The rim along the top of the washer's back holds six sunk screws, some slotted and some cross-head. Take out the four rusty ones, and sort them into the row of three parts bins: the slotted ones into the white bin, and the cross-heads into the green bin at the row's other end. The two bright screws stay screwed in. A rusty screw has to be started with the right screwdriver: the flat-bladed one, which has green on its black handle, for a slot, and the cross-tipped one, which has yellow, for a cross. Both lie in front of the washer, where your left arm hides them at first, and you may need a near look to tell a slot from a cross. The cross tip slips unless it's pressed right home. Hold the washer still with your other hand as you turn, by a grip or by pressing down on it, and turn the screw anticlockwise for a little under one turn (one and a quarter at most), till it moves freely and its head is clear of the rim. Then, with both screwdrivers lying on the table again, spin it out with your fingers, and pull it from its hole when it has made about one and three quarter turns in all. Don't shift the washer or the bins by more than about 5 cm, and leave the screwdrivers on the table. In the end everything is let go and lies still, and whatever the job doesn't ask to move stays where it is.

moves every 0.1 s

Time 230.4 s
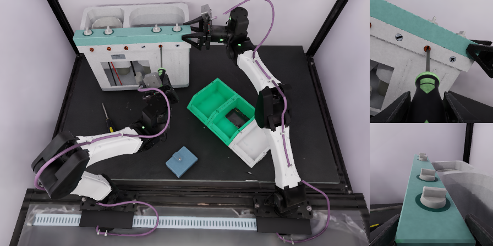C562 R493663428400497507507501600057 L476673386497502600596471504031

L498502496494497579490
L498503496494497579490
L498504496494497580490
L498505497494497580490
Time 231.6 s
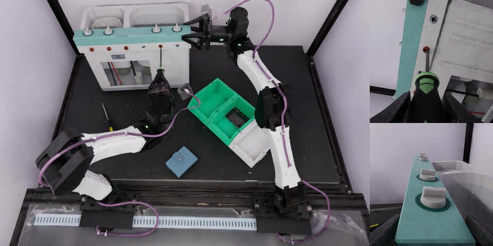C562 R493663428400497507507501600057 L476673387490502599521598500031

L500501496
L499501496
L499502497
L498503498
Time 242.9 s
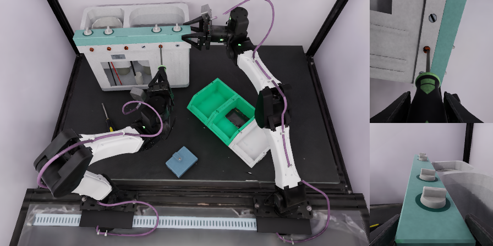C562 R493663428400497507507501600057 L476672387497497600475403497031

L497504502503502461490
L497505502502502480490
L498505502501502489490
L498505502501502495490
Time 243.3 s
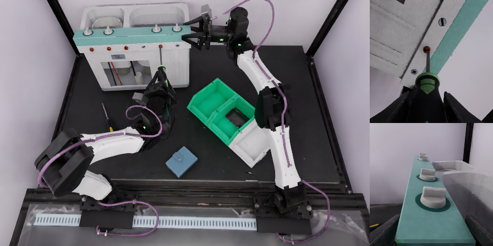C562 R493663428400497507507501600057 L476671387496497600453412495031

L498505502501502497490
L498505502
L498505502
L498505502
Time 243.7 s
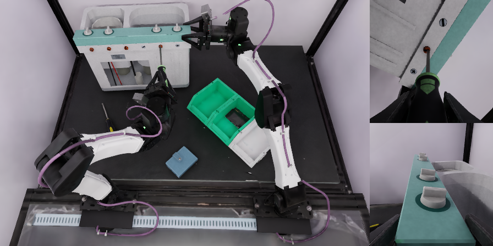C562 R493663428400497507507501600057 L476671387496497600451413495031

L498505502
L498505502
L498505502
L498505502
L499504496500502509490
L500503489499502517490
L500503485499502520490
L500504481498502522490
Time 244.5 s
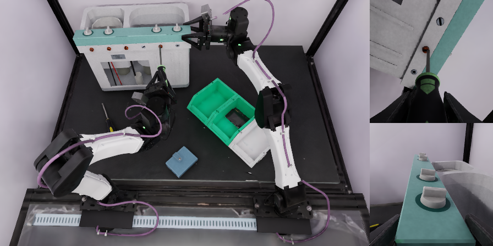C562 R493663428400497507507501600057 L476671387496496600458409495031

R500500500500500500529 L498505482498501521490
R499500500500500500529 L499509484497501522490
R499499498502499500521 L498512488496499536490
R498498488506493499500 L497514490495499550490
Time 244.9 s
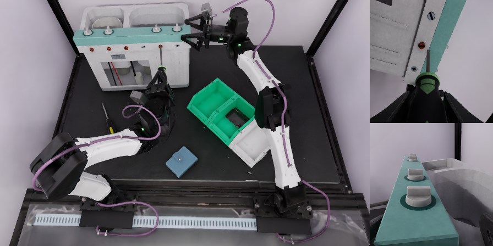C562 R494663432401498514513508599086 L477669385498496600475403496031

R514498487507493499500 L497513491495499560490
R529499486507493499500 L497511491495499564490
R530499485506493499500 L498510492496499553490
R540495482504494499500 L498509492495499553490
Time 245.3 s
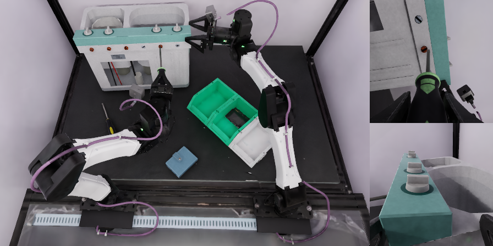C562 R499666432401498515515507599086 L476671384498499600522403499031

R544490477505495499500 L498508492495499553490
R539482475507496499500 L499506493496500548490
R540466468511499499500 L499502493497500546490
R536454460515501499500 L499499493498500545490
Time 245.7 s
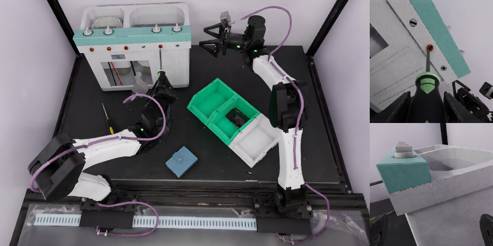C562 R513672431403503523523517596086 L476673384497503600560420504031

R535453454516503498500 L499498493498500546490
R535452455517505498500 L499505487496501540490
R537456458516507497500 L499514481494502533490
R539463462514508496500 L498521476492502527490
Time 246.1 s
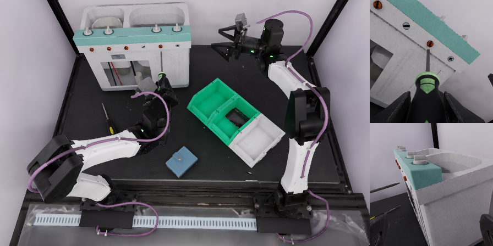C562 R524665422407505535536513593086 L477674382498505600582443505031

R538467462512509496500 L493530478491505524490
R536470462510509496500 L487540482490507524490
R535473461509509496500 L483546485489509523490
R534474462508509495500 L485546489490513522490
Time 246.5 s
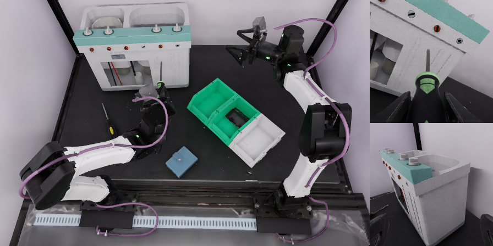C562 R537659414415507552552509585086 L474681378501513599590457504031

R534475463507509495500 L485544492490515520490
R533477463506509495500 L486543493491517518490
R533479463505509496500 L489541493492518518490
R533481463504508496500 L492540492492520517490
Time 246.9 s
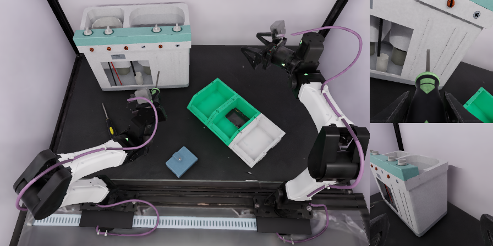C562 R551655407426509566567507574086 L468691378510522597595468498031

R532481464504508496500 L493540492493520517490
R531482464503508495500 L493539491493521516490
R530483464503508495500 L494538490494522516490
R529484464502508495500 L495536490495522515490
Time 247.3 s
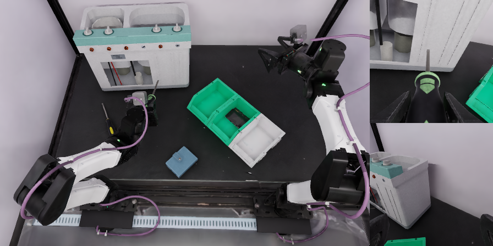C562 R564650399439512579579505560086 L462701379519532593597479487031

R529486465501508496500 L497534490497523515490
R528488465501508496500 L497533490498523514490
R525489467501507496500 L499531490498523513490
R514492474501502497500 L503523490500519510490
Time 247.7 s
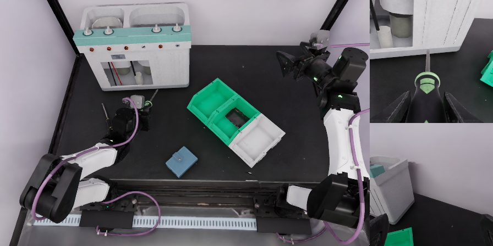C562 R577646391455515588589505545086 L458711379528541587596488475031

R509492478501500497500 L505517490502518509490
R505494481501498497500 L506514490503517508490
R505493482502498497500 L502514491503515507490
R503488482503497497500 L501514491503513507490
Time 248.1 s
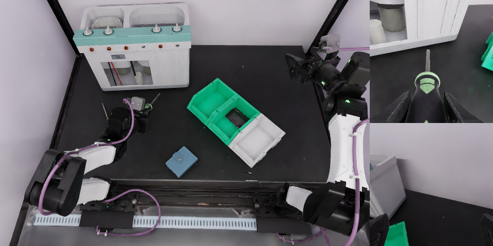C562 R583647388463519591593506536086 L457715378534544583593493465031

R499486483505496496500 L503511491503512506490
R497487485505495496500 L504510491503511505490
R495485486505494496500 L504508491503510504490
R495485487505494496500 L503508491503509504490
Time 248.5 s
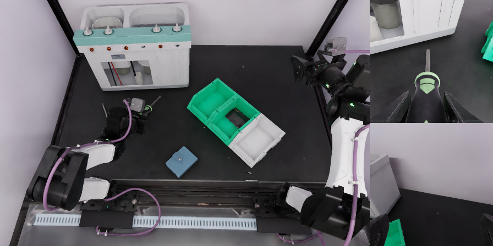C562 R587647385468521593595506531086 L457717378538546581592495460031

R495484487506494497500 L503508491503509504490
R494482488507494496500 L502508491503509504490
R491481489507492496500 L503507491502508504490
R488482491507491496500 L504506491503507503490
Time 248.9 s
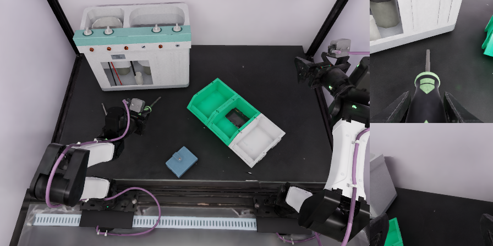C562 R589647384471521593596507528086 L456718379539546579590497457031

R487483492507490496500 L505504490503506502490
R486482493507490496500 L505504491502505502490
R486482493508490496500 L504504490502505502490
R486481493508490496500 L504504491502505502490
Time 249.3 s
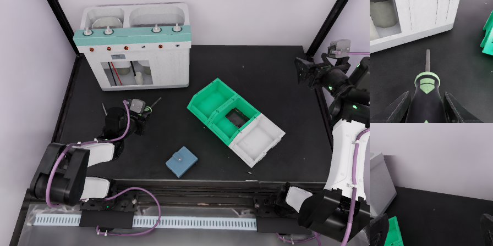C562 R589648384471522593596506528086 L456719378540547579590497456031

R486481493508490497500 L504503492502504502490
R486482494507491498500 L503499495503503501490
R488486496506492499500 L502496499503502500490
R490492498503494500500 L501495500
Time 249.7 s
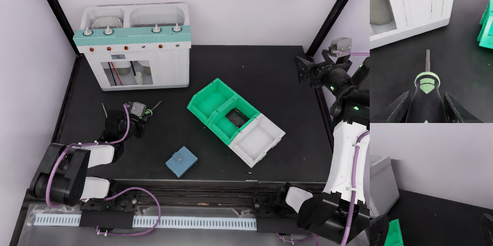C562 R587643382467517593594502533086 L457720376542546578588499453031

R493497499501496500500 L501496501
R496500500 L501498500
R499502501
R500503501
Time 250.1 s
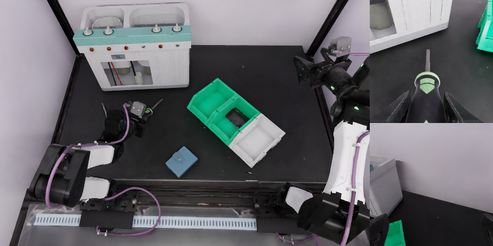C562 R586642382464516592593501536086 L457719376543545579588500453031

R501503501
R501503501
R502503501
R502503501
R502503501
R501503501
R501503501
R514500493498506501500 L499507499499499500509
R527496485498511500500 L499514498
R536493479497515500500 L498518498
